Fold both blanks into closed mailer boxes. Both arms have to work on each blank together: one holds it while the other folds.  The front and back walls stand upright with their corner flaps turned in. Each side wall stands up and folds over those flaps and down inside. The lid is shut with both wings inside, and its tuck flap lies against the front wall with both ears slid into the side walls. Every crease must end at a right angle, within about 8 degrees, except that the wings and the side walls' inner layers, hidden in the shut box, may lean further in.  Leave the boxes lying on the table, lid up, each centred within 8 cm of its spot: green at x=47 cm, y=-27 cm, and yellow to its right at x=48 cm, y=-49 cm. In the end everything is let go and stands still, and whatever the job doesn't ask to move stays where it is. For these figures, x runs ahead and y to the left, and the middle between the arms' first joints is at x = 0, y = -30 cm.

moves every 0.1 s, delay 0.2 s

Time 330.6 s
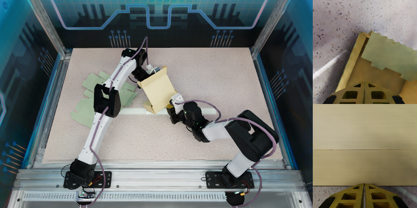C561 R516721371443541572579502561000 L503726395565571472567430477000

R500506501501500501500 L500498500
R500511500 L500498500
R501514499 L500498500
R501512499 L500498500
R501509500502500502500 L500498500
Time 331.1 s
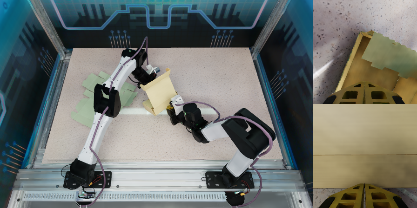C561 R516724370444542571579502561000 L503726395565571472567430477000

R501508500503500503500
R502508499502500503500 L500498500
R503508498502500502500 L500497501
R503507498502500502500 L501496501
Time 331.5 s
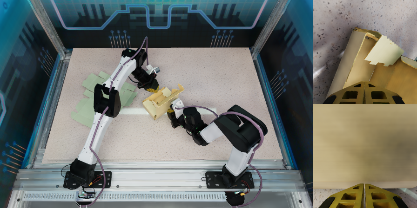C561 R517730369444542571579502561000 L503726395565571472567430477000

R503505498502501502500 L501496502
R504506497 L501496502
R504502497 L500496502
R504500498 L501496502
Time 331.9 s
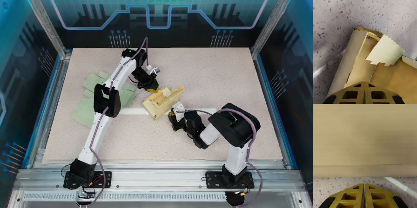C561 R518735367444542571579502562000 L502726395564571472568430477000

R502497500 L501497501
R501497501 L500497501
R505500496500500500500
R510504490498500498500
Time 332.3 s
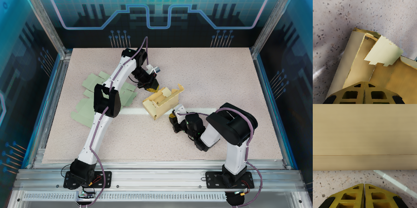C561 R519735366443541571579502562000 L503726395565571473567430476000

R513501486495500496500
R512492487493501495500
R508490492495501496500
R505493497497501497500
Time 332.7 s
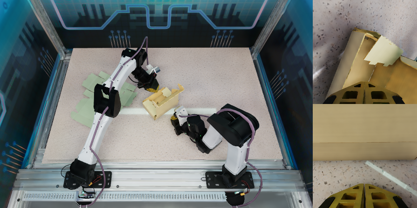C561 R522736363444544570579502562000 L503726395565571473567430476000

R505506497495501496500
R505509497495501496500
R503504499497501498500
R502501500
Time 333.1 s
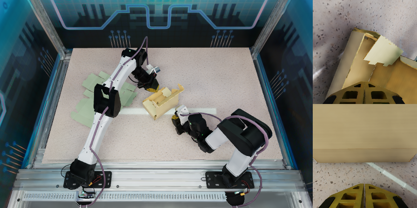C561 R522733362444545570579502562000 L503725395565571473567430476000

R502500501
R502500501
R502499501
R501497502
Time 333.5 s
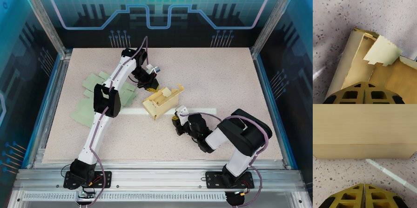C561 R523734361445547569579502562000 L503725395565571473567430476000

R500496503
R500497503
R500498503
R500497503
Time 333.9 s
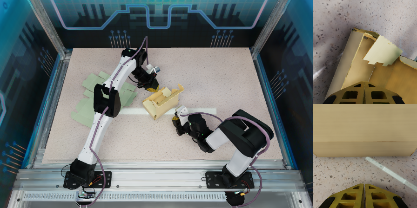C561 R523734361445548569579502562000 L503725395565571473567430476000

R499497502
R498497495498502498500 L496499501509503508520
R497497488495505496500 L492496503518506516520
R495494484494506496500 L489494504525508521512
R495495483494507495500 L491494507529511523500
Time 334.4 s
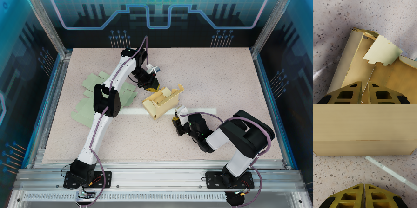C561 R523733360446549568579502561000 L502724395563573474569432475013

R493502485492509494500 L494505508530515522524
R490506486492511494500 L493515512531517521524
R485506487492511494500 L490523513531519521512
R484505488493511494500 L490521516532519521500
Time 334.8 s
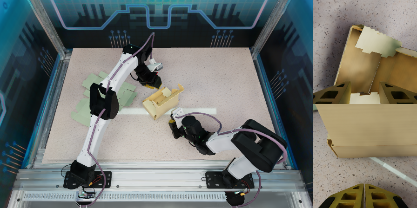C561 R516729353449553567580503559000 L501717393546588490574456449042

R491505494496509495500 L492515517533520520500
R500506499497507496500 L493511515533520519500
R508511501498506496500 L495515513522514516500
R507511501498505496500 L496521513512508514500
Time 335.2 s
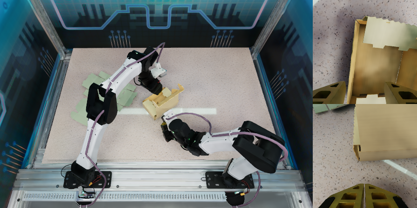C561 R510727350452556567583503556000 L499720392530595504567482427042

R505509502499504497500 L496520516507503510500
R505509501499503497500 L496520515505501508500
R504508501499502497500 L496523512503501507500
R504508501499502497500 L496525510502501507500
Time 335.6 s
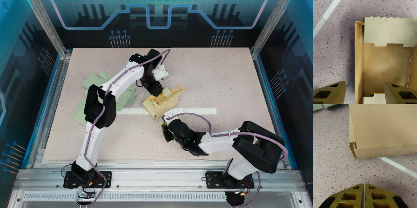C561 R511728350454557568584503554000 L499719393525596511562493422042

R503508501499502498500 L497525509501501507500
R502505501 L497525509501500507500
R501502500 L498524508501500506500
L499518505501500504500
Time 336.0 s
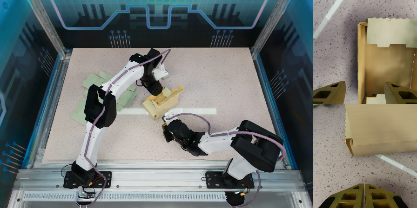C561 R512729350456559568585502553000 L499720394524596512562495422042

L500509503
L501503501
L500502499
L499503497
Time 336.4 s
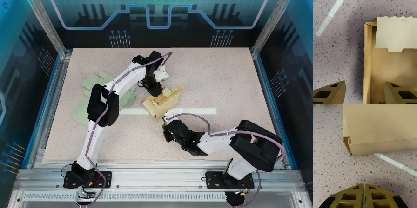C561 R512730350457559569585502552000 L498724396520597514562498422042

L499503497
L499503496
L499502497
L499501498
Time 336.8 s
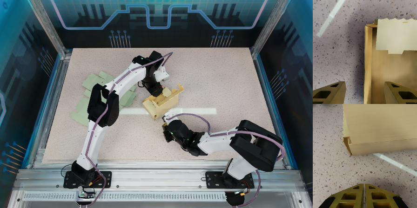C561 R512730350457559569585502552000 L498725396520597514562499422042

hold
L500498500
L500498500
L500498500
L501512499498500502500
L503526498496500505500
L503530498496500505500
L503528499496500505500
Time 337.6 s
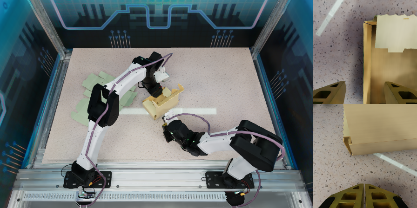C561 R512730350457559569585502552000 L498727395519597512562498421042

L502518501498500503500
L501510504499499502500
L502505505
L502503505
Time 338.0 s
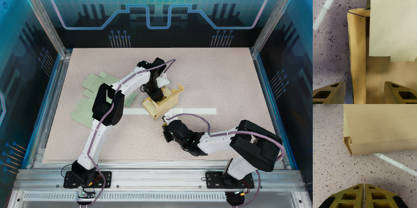C561 R512730350457559569585502552000 L499735393514599507561497421042

L502501503500499500495
L503499503500499500495
L503499502500499500490
L503500501500499500490
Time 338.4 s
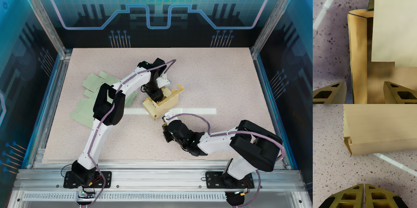C561 R512730350457559569585502552000 L499736394513599507561497421038

L502501499500499500490
L501501499500499501490
L500501499499499501490
L499501499499499501490
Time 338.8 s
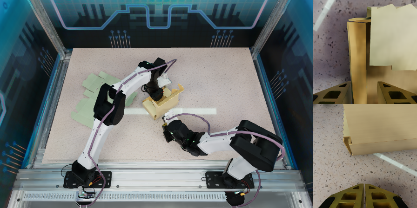C561 R512730350457559569585502552000 L500736394514599508561498420023

L499501500499499500490
L500501500500499500492
L500501500500499500494
L500501500499499500495
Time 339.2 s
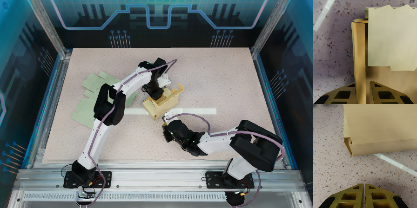C561 R512730350457559569585502552000 L500736394514599508560498420007

hold
hold
hold
hold
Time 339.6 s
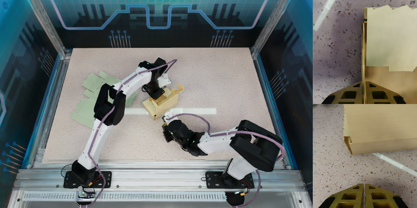C561 R512730350457559569585502552000 L500736394514599508561498421001

R497496504506502504500 L500501498500503501505
R495491508511503508500 L501501497500506501500
R495493509515504509500 L504501495500512501500
R497496510516506509500 L506501492500519500500
R498497510516506508500 L509501489499524500500
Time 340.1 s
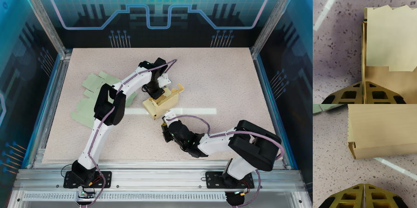C561 R510728351454551573586504552000 L500736394514599508560498420001

R498495510516506508500 L511501486499528500500
R499494509512504505500 L512501484498529500500
R501496506508503502500 L514501481498530499500
R501495505505502500500 L513501481497528499500
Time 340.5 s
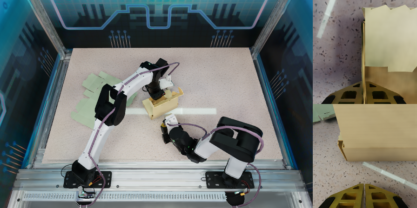C561 R509731352454540579587504549000 L502736393514599507542501409002

R503500503503501498500 L512501481496526499500
R503505502502501497500 L509501483496520499500
R503506501501501496500 L507501485496516499500
R504507505501501496500 L505501487496511498500
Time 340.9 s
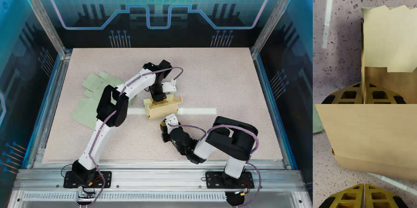C561 R509728353453535581587505548000 L505736390514599504522501402002

R503507509501501496500 L504501489496508498500
R503506508501501496500 L504501489496506498500
R502503507 L504501490496505498500
R500500507 L504501490496505498500
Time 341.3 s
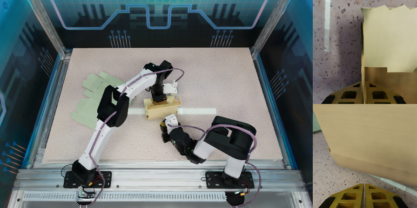C561 R509730353454536581588503548000 L506736389514599504517501401002

R500500506 L503501491496504498500
R500501506 L503501492497503498500
R500500506 L503501493497501499500
R499500506 L502501494
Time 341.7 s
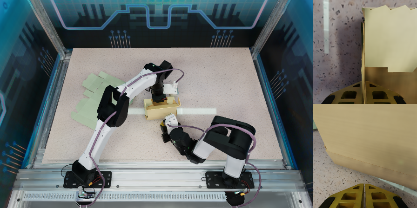C561 R509730353454536581588502548000 L506736388515599502512500401002

R498499504 L501501496
R497499502
L497501502
L496501502
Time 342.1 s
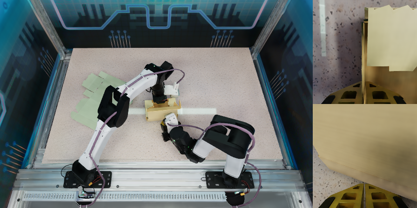C561 R509730355455536582588501547000 L508736386516599499511497401001

L496501502
L496501502
L497501502
L497501502
L497501502
L497501502
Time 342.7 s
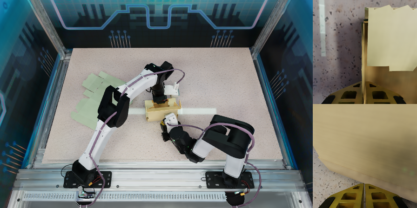C561 R509730355455536582588501547000 L508736386516599499511497401001

L497501502
R498501505 L498501502
R497502510499499500500 L498501501
R498502512
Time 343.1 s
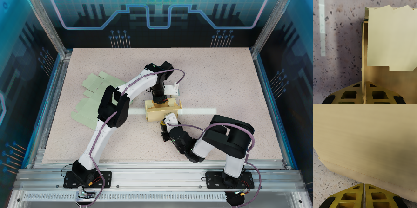C561 R509730355455536582588501547000 L508736386516599499512497401001

R499501510
R499502506
R499502505
R501502504
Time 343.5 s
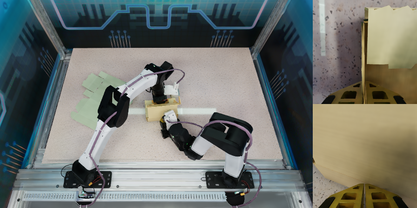C561 R508730359455535582588502547000 L508736386516599499512497401001

R501503502
R502503501
R502503501
R502503501
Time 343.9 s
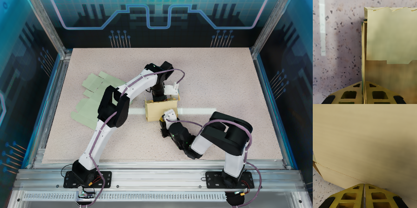C561 R508730359454535582588502548000 L508736386516599499512497401001

R502503501
R502503501
R502503501
R501502501
R502503501
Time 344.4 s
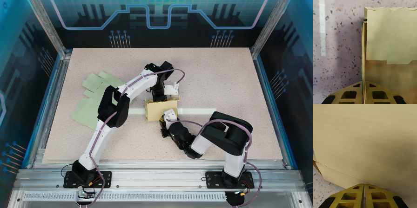C561 R508730359454535581587502549000 L508736386516599499512497401001

R502502501
R502502501
R501502501
R502501501
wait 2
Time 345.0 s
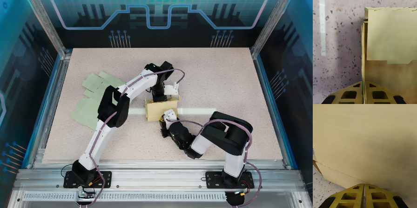C561 R508730359454536581587502549000 L508736386516599499512497401001

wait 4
R503501493 L500501500500500500518
R505501485 L500501500500500500518
R517500484497499498500 L501498500500500499512
R530499483494496496500 L505494503
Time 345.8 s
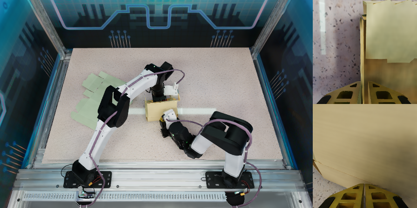C561 R508730359455537581588501548000 L506737386514599499512497401013

R537497482491493496500 L505488502501500497500
R538499482488491496500 L506483502501501497500
R540505484476489497520 L506477502501501496500
R542509486464488498520 L507472503501501496500
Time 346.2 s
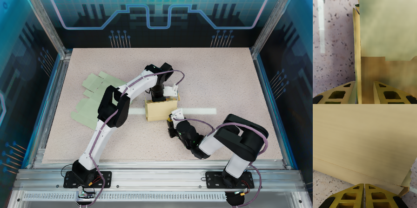C561 R521728359459542581589501545000 L506738385513599498512497401019

R544504494459490501512 L506470502500501495500
R537499496457490504500 L506469501500501494500
R518500495457493506516 L505472499499501494500
R502502492458498509516 L505471498499501493500
